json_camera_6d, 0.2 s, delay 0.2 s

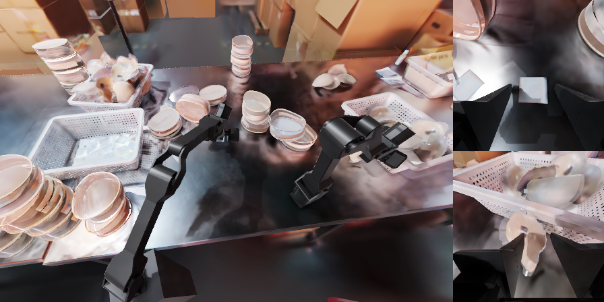R 604 -15 746, 60 -7 80, 68 58 -46, 44. L -34 -68 881, 3 6 100, 100 5 -4, 73. Camera 667, 0 -61 -79
{"right": {"position": [0.604, -0.015, 0.746], "rotation": [0.428, -0.813, -0.394, 0.676, 0.577, -0.457], "gripper": 0.044}, "left": {"position": [-0.034, -0.068, 0.881], "rotation": [0.051, -0.997, 0.063, 0.998, 0.048, -0.038], "gripper": 0.073}}

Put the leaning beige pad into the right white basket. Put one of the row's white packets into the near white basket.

{"right": {"position": [0.606, -0.016, 0.748], "rotation": [0.427, -0.813, -0.395, 0.675, 0.577, -0.459], "gripper": 0.027}, "left": {"position": [-0.033, -0.067, 0.882], "rotation": [0.061, -0.996, 0.062, 0.997, 0.058, -0.041], "gripper": 0.057}}
